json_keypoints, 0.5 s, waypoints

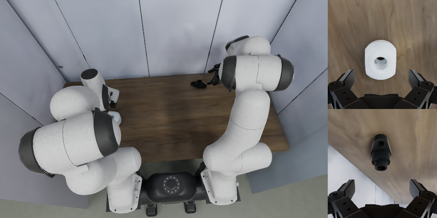R 561 -282 109, 21 67 -71, -95 31 0, 85. L 350 317 144, 0 1 -100, -98 18 0, 85. Camera -190 35 1110, 48 -2 -88, -7 -100 -2
{"right": {"points": [535.6, -362.5, 194.1, 611.3, -298.0, 108.8, 511.5, -265.8, 109.2]}, "left": {"points": [350.2, 315.3, 264.1, 298.8, 326.2, 144.1, 402.0, 307.6, 144.1]}}

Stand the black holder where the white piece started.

{"done": true}
